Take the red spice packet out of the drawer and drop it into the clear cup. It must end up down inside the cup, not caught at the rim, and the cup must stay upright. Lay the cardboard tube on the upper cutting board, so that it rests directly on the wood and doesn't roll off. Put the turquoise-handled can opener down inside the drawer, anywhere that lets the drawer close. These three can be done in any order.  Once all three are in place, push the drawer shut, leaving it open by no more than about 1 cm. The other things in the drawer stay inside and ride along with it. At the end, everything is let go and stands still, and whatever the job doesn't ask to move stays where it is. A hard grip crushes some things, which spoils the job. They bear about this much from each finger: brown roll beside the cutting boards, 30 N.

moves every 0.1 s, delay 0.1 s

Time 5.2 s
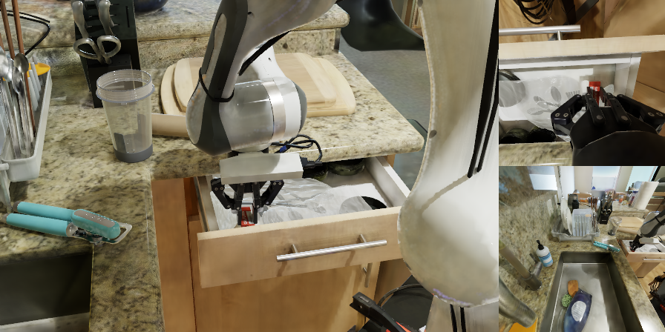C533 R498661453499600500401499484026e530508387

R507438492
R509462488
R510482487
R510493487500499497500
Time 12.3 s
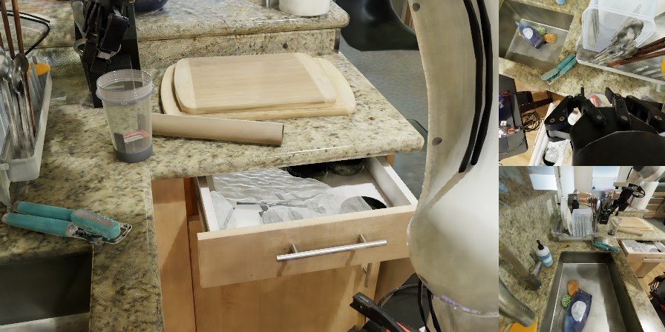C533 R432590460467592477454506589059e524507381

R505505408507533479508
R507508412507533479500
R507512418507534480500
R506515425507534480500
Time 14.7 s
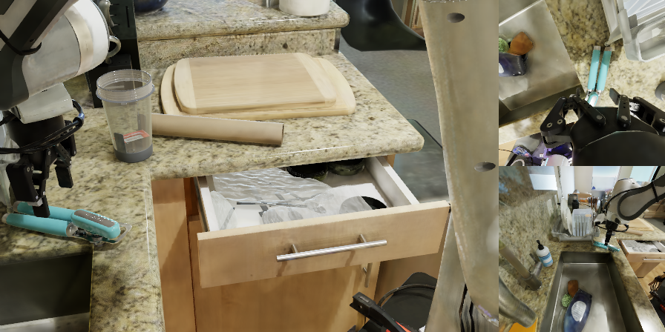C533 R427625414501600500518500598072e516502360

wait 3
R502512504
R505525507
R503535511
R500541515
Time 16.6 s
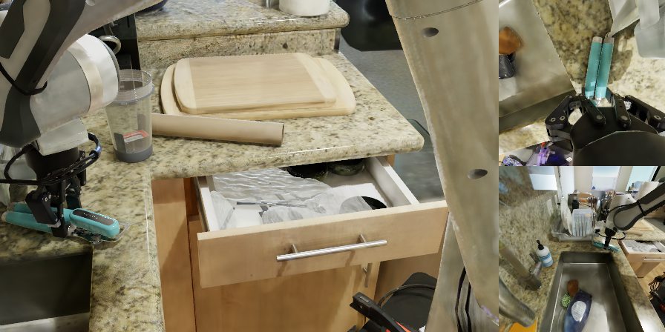C533 R428638418500600500518500598051e509507361

R506499494500500499460
R512494487
R515484482
R518473476e522478479
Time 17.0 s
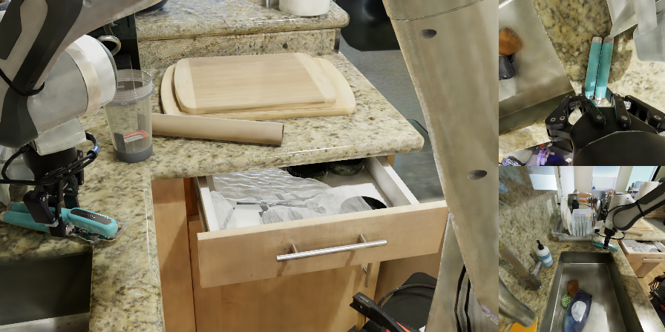C533 R427638418500600500518500598051e509507360

R520461473e530473477
R520451471
R517456475
R517466481498502501490
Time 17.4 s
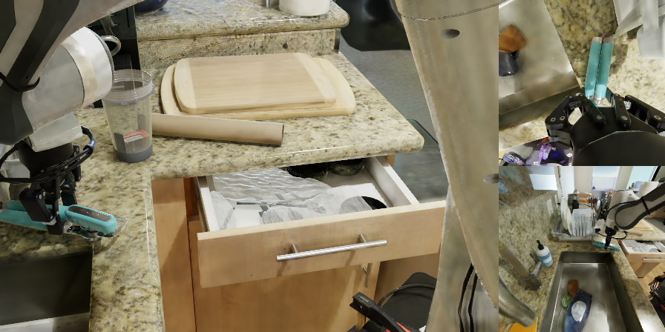C533 R428633414501600502516498599051e511504356

R518478488
R518486491
R516489492
R514488492
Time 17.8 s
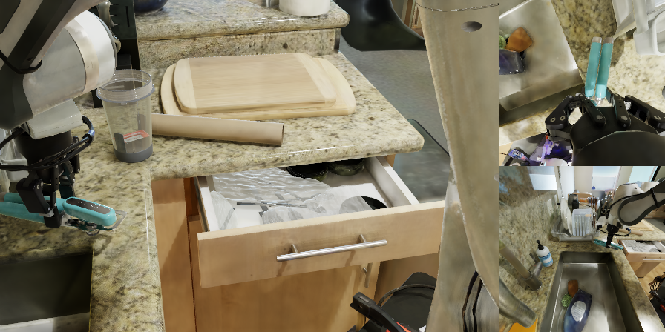C533 R429629412500600501517499599051e515501355

R511487493
R507487495
R504489497
R501494498
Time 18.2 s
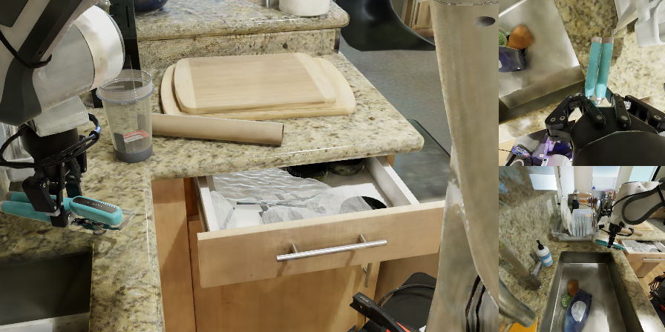C533 R432626410500600500518500598051e518499354

hold
R498503500
R497504501
R497504502
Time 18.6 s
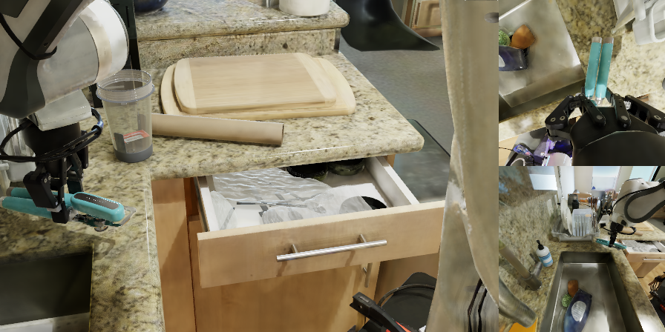C533 R433625409500600500518500598051e520498354

R496503502
R496503502
R496503502
R496503503
R496502503
R496500504
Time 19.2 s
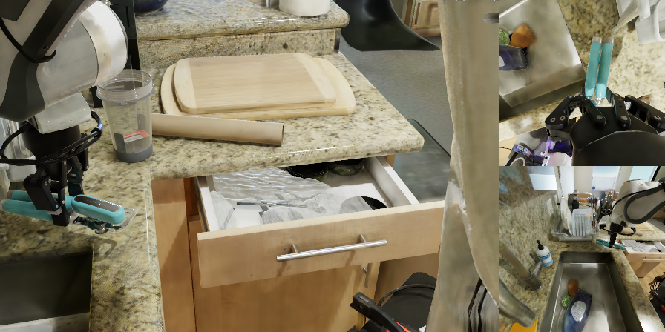C533 R433626409500600500518500598051e519498354

R496499503
R497499503
R499499502
hold
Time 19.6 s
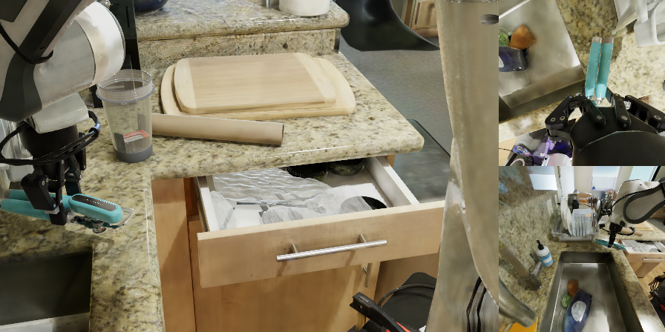C533 R432625410500600500518500598051e519499354

hold
hold
hold
hold
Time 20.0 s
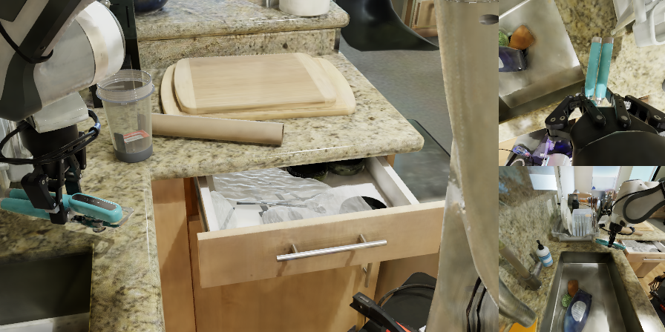C533 R432625410500600500518500598051e519499354

hold
R520497503500498500490
R540494507500495500490
R566491511499492500490
R585487512499490501490
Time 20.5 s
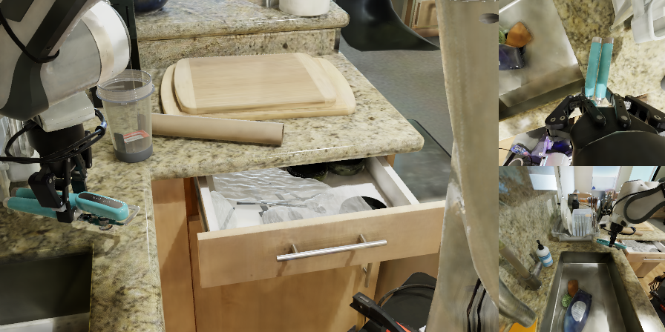C533 R436626412501600501517499599051e521498355

R595486513499488502490
R598487511499486502490
R595491514499486503490
R591495519498486503490
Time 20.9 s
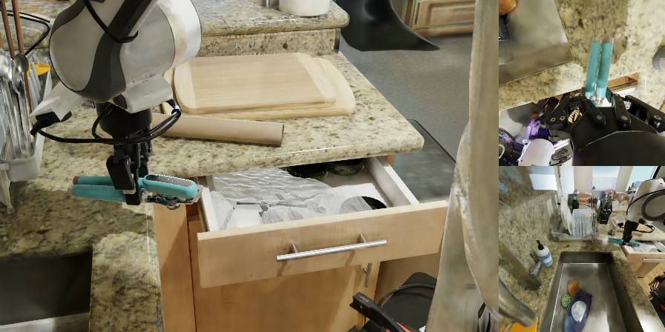C533 R461624421503600501508499600051e533493356

R585499526498487503490
R581501532499488503490
R577503537499488503490
R574504539500488502490
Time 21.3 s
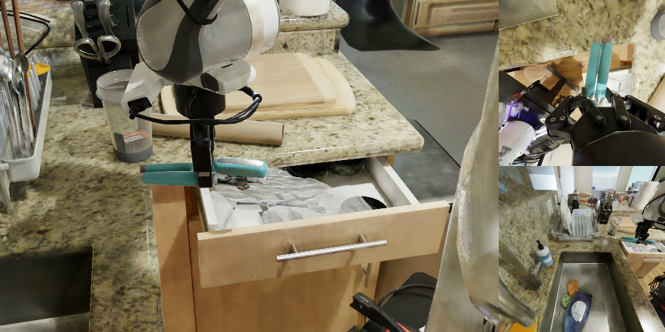C533 R486624433502600500498500600051e544490357

R572507540500487502490
R570510542500487502490
R561525537499489502490
R551540533499490502490
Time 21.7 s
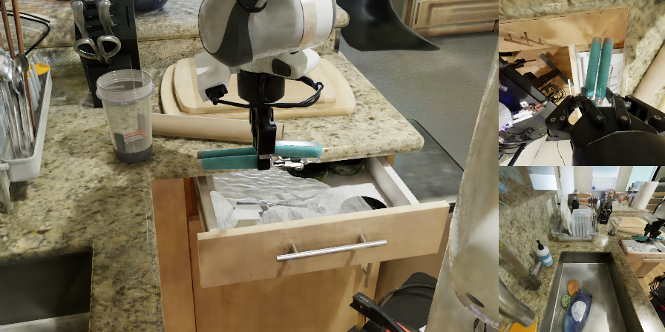C533 R508625446501600501487500599051e547490360

R532557523499493500490
R517569515500495499490
R506572509500496498490
R500572506500497498490
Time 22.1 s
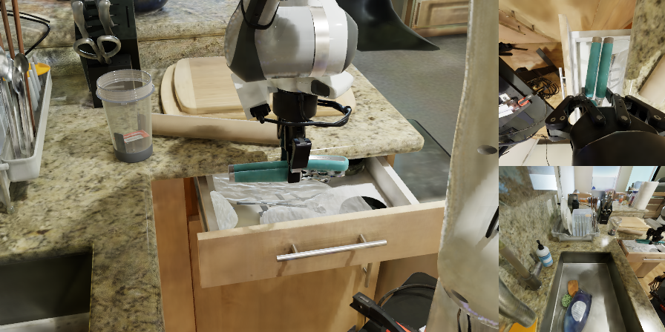C533 R519639452498600500482500598051e538495368

R500566506500497498490
R501561507
R502548508
R502537508
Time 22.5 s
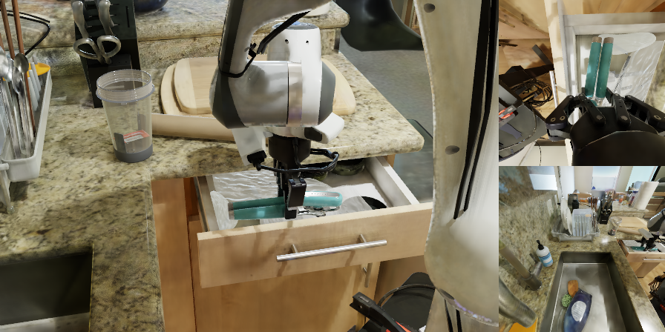C533 R518658452500600499481501598051e526504379

R502527508
R501521508
R501513506
R501507505
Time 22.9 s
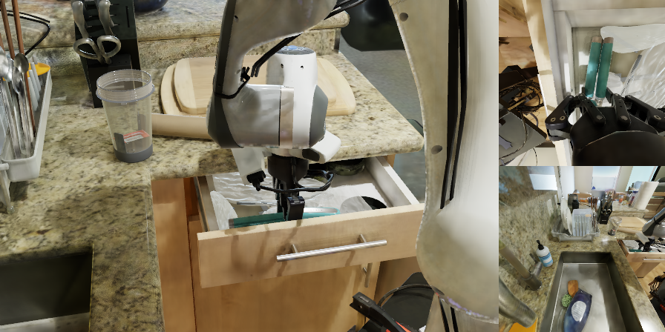C533 R518667453501600499481501598051e522511385

R502503503
R502501502
R503501501
R503501501
